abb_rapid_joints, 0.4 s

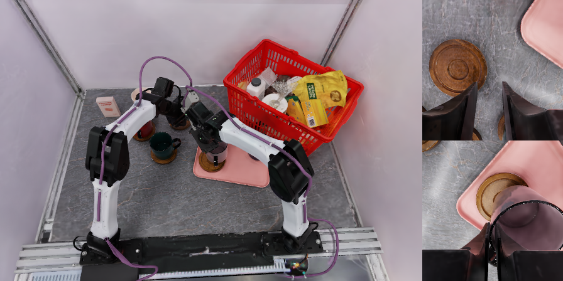R joints 41 112 93 -48 5 9, 331 -23 117, 34 19 -92, 52 -86 1, 5. L joints -21 128 107 -37 24 41, 485 66 91, 31 -55 -77, -91 -39 -9, 29. Camera -138 -13 967, 51 -3 -86, -5 -100 1
T_ROB_R: MoveAbsJ [41.1,112.2,93.4,-48.0,5.0,9.2], vmax, fine, tool0;
T_ROB_R: g_MoveTo 5.4;
T_ROB_L: MoveAbsJ [-20.8,128.2,106.7,-37.0,24.2,40.6], vmax, fine, tool0;
T_ROB_L: g_MoveTo 29.4;

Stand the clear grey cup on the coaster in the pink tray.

T_ROB_R: MoveAbsJ [41.0,110.8,93.9,-47.8,4.8,9.1], vmax, fine, tool0;
T_ROB_R: g_MoveTo 0.0;
T_ROB_L: MoveAbsJ [-21.5,131.0,106.7,-32.9,18.8,40.3], vmax, fine, tool0;
T_ROB_L: g_MoveTo 29.8;
